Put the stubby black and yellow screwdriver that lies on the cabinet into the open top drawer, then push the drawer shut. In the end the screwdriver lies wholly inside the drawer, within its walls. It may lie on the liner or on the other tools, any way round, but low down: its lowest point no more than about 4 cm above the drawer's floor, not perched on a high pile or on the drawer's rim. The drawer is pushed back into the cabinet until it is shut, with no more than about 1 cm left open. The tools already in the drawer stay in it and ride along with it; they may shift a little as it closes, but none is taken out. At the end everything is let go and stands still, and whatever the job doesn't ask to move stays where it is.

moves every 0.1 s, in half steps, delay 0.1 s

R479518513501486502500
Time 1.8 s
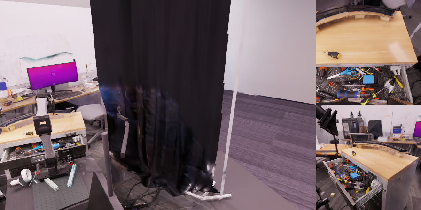C520 R277668638467566568590499544073

R458534526501470504500
R459536523501472504500
R450550528499464502500
R442558537501460504500
R451554532499466502500
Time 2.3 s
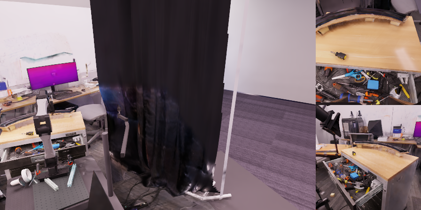C520 R270671641454562564582501558073

R446562535499462502500
R440562537499456504500
R455550531501464504500
R449558532499460502500
R445562532499456502500
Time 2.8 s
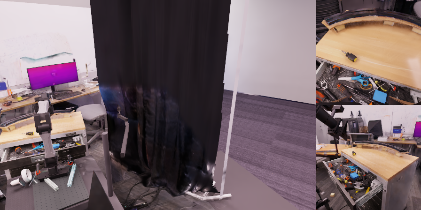C520 R261679646440560553568502574073

R434568537501448504500
R431576540502444506500
R430572538502444508500
R430564538505442509500
R428556539505442511500
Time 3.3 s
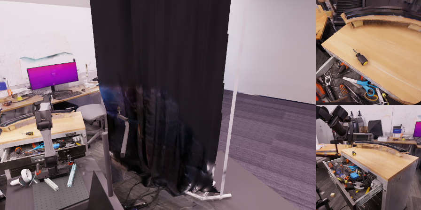C520 R251691652427559534545505589073

R428550539507442510500
R451534523507458508500
R455538516504460507500
R459540508502462506500
R454542514500462506500
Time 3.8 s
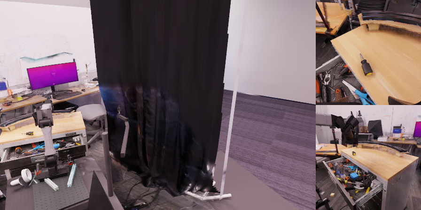C520 R240698660416553514517500599073

R471544502494472502500
R477548492492474500500
R478542490492476500500
R475538493492478500500
R477540492492480500500
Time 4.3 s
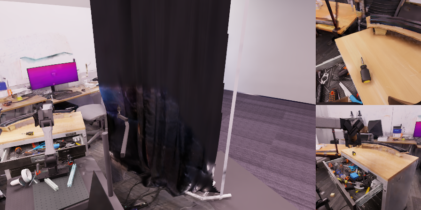C520 R236702664414551504503497600073

R479542487489482499500
R481540487489484499500
R483538491489484499500
R483538491489484499500
R486538490489486497500
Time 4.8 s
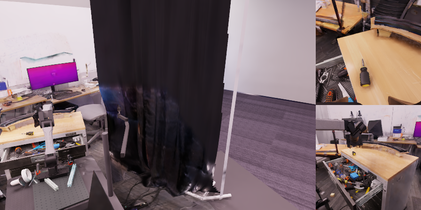C520 R233704665413550498496497600073

R491536484489490497500
R494534481489492497500
R494530481489494497500
R495530483489494497500
R495530483489496497500
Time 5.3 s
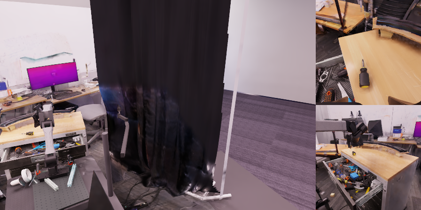C520 R232705665414550496493497600073

R496528487489496497500
R498522492491498499500
R501516496495498497500
R502506499
R500496500
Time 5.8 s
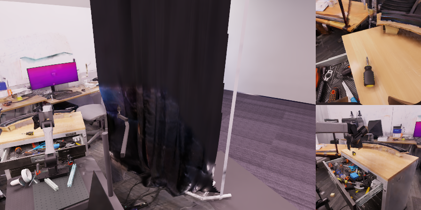C520 R232709663415551490491503600073

R501492502
R499492502
R499492502
R499492502
R499492502
R499492502
R499494502
R501494502
R501496502
R501496502
R501496502
R501496502
R501496502
R501496502
R501496502
R492506500
R482514501
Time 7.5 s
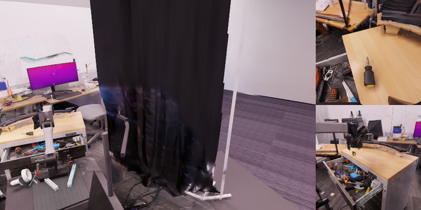C520 R231709663414551491490502600073

R466532500
R455548497
R453566496495502497500
R452572500493502496500
R458574505493504496500
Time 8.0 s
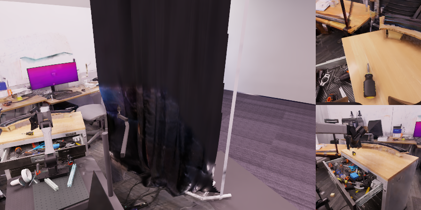C520 R224711662414549490488498599073

R462578507492506494500
R473576506492506494500
R478570505492506494500
R485566505492504494495
R489562504491504492495
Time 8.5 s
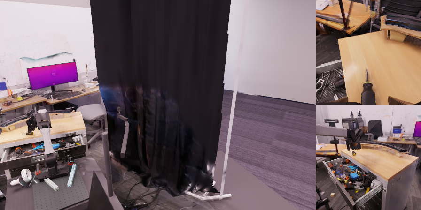C520 R216716662413548490487497599071

R494560502489504493489
R496554501489504493494
R498546501492504494468
R501542502492504494478
R502540501492504494485
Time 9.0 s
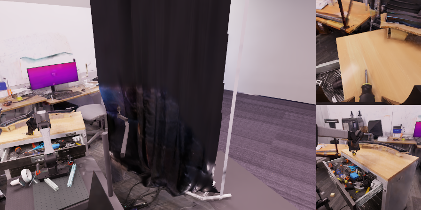C520 R214719662413549490488498599038

R504542499491504492506
R504542499491504492500
R504540499492504494500
R503532497493502496500
R503520497
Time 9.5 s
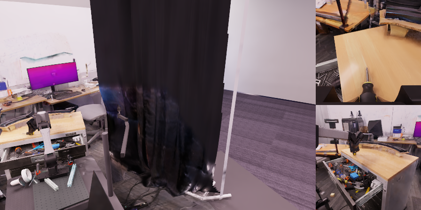C520 R214722663414550490489500599033

R502506499
R502498499500500500467
R502496499500500500467
R502496499500500500472
R502496499500500500472
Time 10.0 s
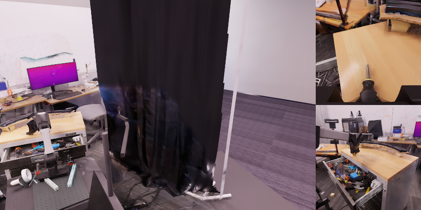C520 R215724662414551490489502599029

R502496499500500500472
R505480494
R508462491
R518442482
R525422473
R529416470
R525412471506500505490
R519424480507498504490
R513444488507498504490
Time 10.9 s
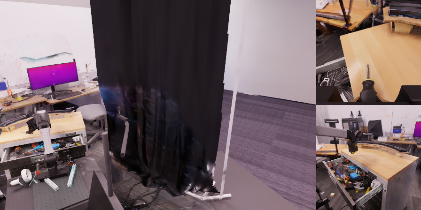C520 R217719658415552488489505599029

R509460495505498503490
R508462498506500505490
R506462498507500504490
R504460501508500506490
R504462501507500504490
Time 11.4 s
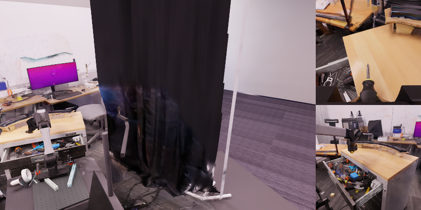C520 R218717657415552488489505599029

R504468501506500505490
R502482501
R502494501
hold
R500506500
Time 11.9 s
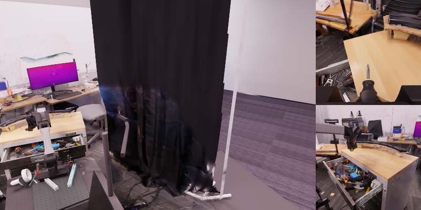C520 R219712657414551490489502599029

R498506499
R498506499
R498504499
R498504499
R498504499
R498504499
R498504499
R498504499
R498504499
R498504501
R500504500
R500504500
R500504500
R496506480499516498490
R493508458499532498490
R496502445501546496490
R481468451511552501490
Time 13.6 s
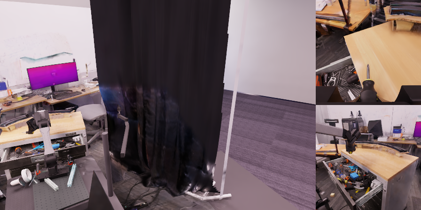C520 R221721648417555493499511599028

R470442470521558506490
R475440480521564508490
R483454484517568507490
R488468481512568505490
R493476477509570503490
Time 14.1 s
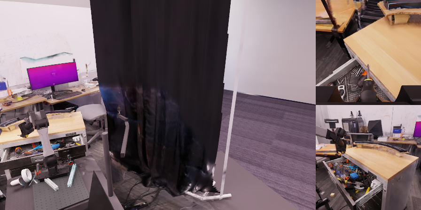C520 R217717637420557517524505597028

R496476472509570503490
R498476473509570503490
R501478475510570505490
R505484475510572505490
R509492476508572506490
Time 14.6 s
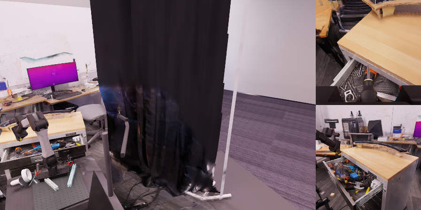C520 R212719625433560545557502582028

R512504478507574504490
R513514481507572504490
R517542495507570502490
R521574506504566499490
R523578514503556495490
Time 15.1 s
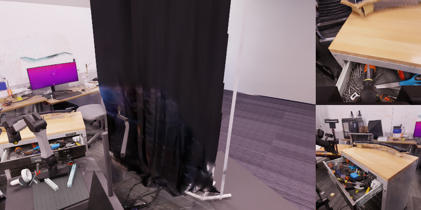C520 R210723620452558566581501558028

R522582518503548497490
R516576518506542500490
R512566517507534502490
R505568517507526502490
R503558516507520504490
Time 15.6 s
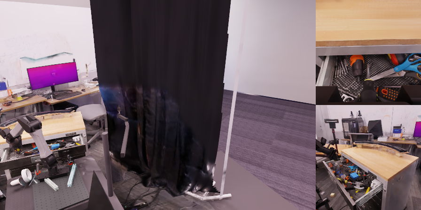C520 R212739622469561573591498541028

R498542515508514506490
R497534518508512506490
R494526521508510506490
R494524523508508506490
R495520518507506504490
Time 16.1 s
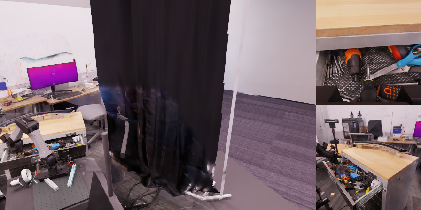C520 R211748623471560574593498537028

R497514518507506504490
R500514519507506502490
R502516520507506502490
R504516520506506500490
R504514520506506500490
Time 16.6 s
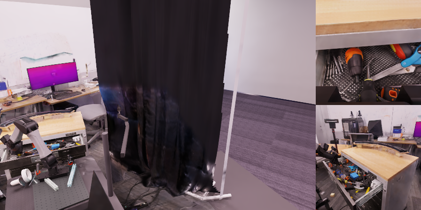C520 R210751625471559575593500536028

R503512518506506500490
R503508516506506500516
R504504513506504500516
R504500513506504500516
R504500513506506500500
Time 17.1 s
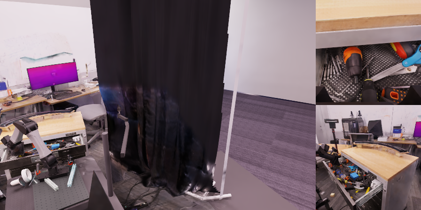C520 R209752625471559575593500536045

R508502512504506499500
R508502512504506499500
R507502510504504499500
R507502508
R506502506
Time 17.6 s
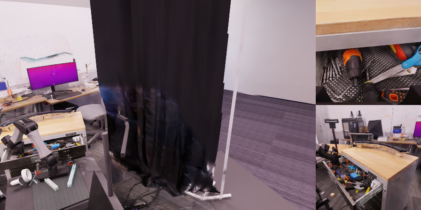C520 R209752627471558576594500535044

R507504502
R506504500
R506506500
R506504500
R506504498
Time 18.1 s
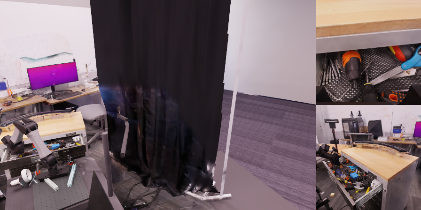C520 R209752627471557577594500535044

R506504498
R506504498
R506504498
R506504498
R506504498
R506504498
R504504499
R504504499
R504504499
R504504499
R504504499
R504504499
R504504499
R504504499
R504504499
R504504499
R504504499
R504504499
R504504499
R509478489
R514454477
R527428458497498497500
R532402442495496497500
R530396434492490502488
R524404428487486506488
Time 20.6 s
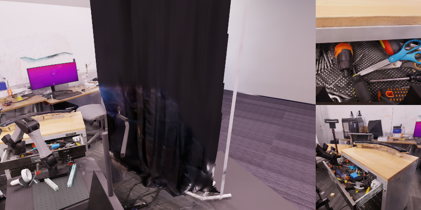C520 R219746621477563575593492535036

R525424423481482508500
R507448439482484510500
R507456433480480510490
R506454425478478511490
R513446412474474510500
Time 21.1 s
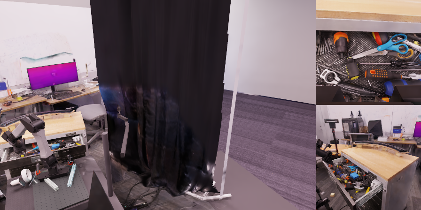C520 R230741611478571567590488542021

R495444430479478515500
R497450430477478515490
R508462424476476511490
R518466415473474508500
R505494427476476511496
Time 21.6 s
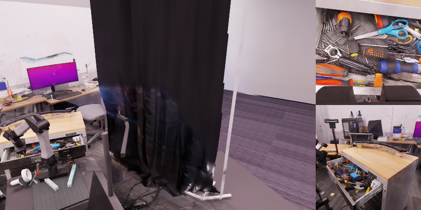C520 R239737599476580555585490552014

R489524445481480514493
R478524463486484517500
R455522484492488521500
R430518503496490528496
R418514519499492530500
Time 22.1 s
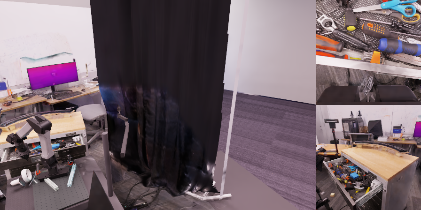C520 R246745593479586546581489557001

R421508528499494530500
R422488532501494531500
R421474528502494533500
R420466525504492532500
R420464525503492530500
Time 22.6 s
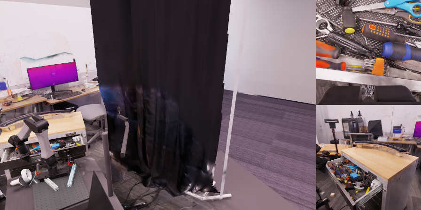C520 R244751597478586545581490557000

R417462530506492532500
R412460535506492532500
R408458547508492533500
R406456554509492535500
R396456572513494536500
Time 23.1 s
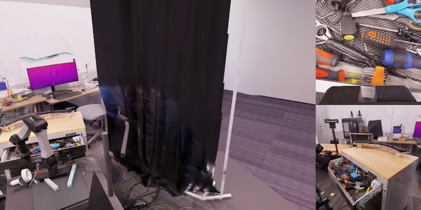C520 R242752601478587544580490559000

R385456596517496541500
R388456587519498540500
R384454598522498544500
R381454603522496544500
R392454583521494540500
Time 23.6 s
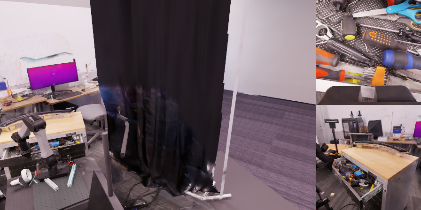C520 R237752611476585546580491559000

R392452585521496542500
R388452593522494544500
R384450605521494542500
R390450590521494542500
R390450592522494544500
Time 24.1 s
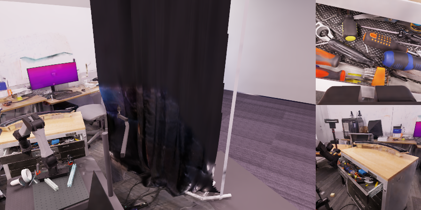C520 R231752623474583549581491558000

R387450595524494543500
R386448604523492541500
R393446589522494539500
R393446589523494541500
R394446591523492541500
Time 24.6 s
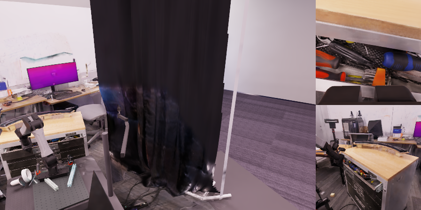C520 R225753635470579554581492557000

R390444599522492539500
R399444585522492539500
R401444585522492539500
R403444578521492540500
R407442570519490536500
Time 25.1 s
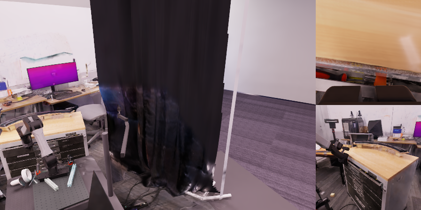C520 R219753645467575557582492557000

R408442570519492536500
R412442562519492536500
R417438557519492534500
R419438556521492535500
R418438559521492535500
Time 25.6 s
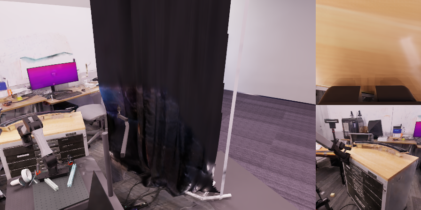C520 R218753648467575557581492557000

R427438535522492537500
R440438508522492537500
R453436483522492537537
R468432456518492532537
R467414454518494532530
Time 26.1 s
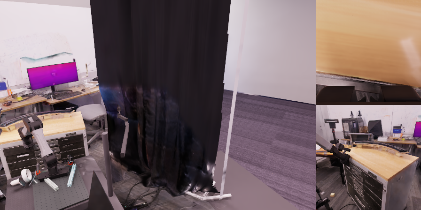C520 R222758644467575557581492558029

R450382461521494535540
R446368466522496539535
R453362470519498536524
R462364472516498533500
R460388485513498529500
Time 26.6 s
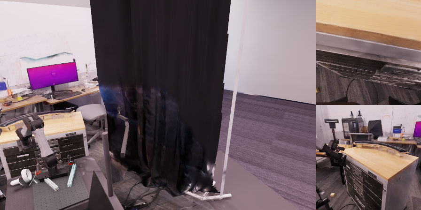C520 R223749635462571559580493559075

R462416493510498524500
R463442497506498521500
R465452496506498519500
R463450497506496519500
R461448497506496521500
